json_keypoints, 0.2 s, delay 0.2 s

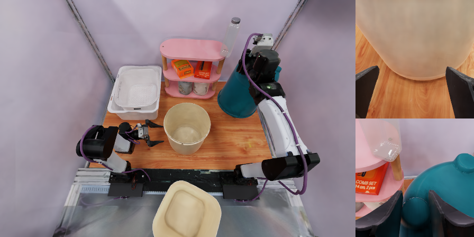R 451 -281 431, 99 -8 -11, -8 -100 1, 34. L 223 126 114, 14 -99 -2, -97 -14 -19, 85. Camera -112 11 859, 51 2 -86, 2 -100 -2
{"right": {"points": [332.0, -272.1, 443.7, 453.0, -254.2, 430.9, 448.9, -308.3, 431.4]}, "left": {"points": [205.6, 245.1, 115.9, 171.9, 119.2, 103.8, 273.5, 133.5, 124.2]}}

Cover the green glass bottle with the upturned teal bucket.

{"right": {"points": [330.4, -274.3, 348.0, 450.6, -277.1, 342.2, 448.5, -296.9, 342.1]}, "left": {"points": [207.7, 244.8, 117.7, 173.8, 118.9, 105.2, 276.0, 133.3, 126.7]}}
